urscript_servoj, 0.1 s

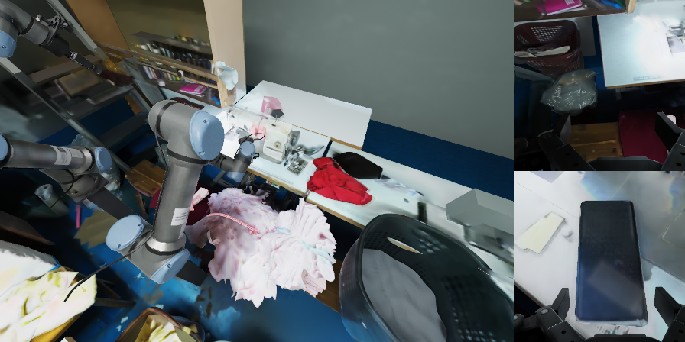R joints -85 -132 -112 4 110 -31, 667 -283 17, 44 37 -82, 65 -76 0, 88. L joints -46 -52 -110 -84 70 39, 376 342 493, 52 1 -85, 0 -100 -1, 88. Camera 66 -757 855, 52 34 -79, 56 -83 1
servoj([-1.4897, -2.3054, -1.9557, 0.0622, 1.9146, -0.5492]) # right
rq_move(0) # right
servoj([-0.8058, -0.9158, -1.9161, -1.4593, 1.2137, 0.6858]) # left
rq_move(0) # left

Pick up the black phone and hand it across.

servoj([-1.4889, -2.3123, -1.9557, 0.0679, 1.9144, -0.5486]) # right
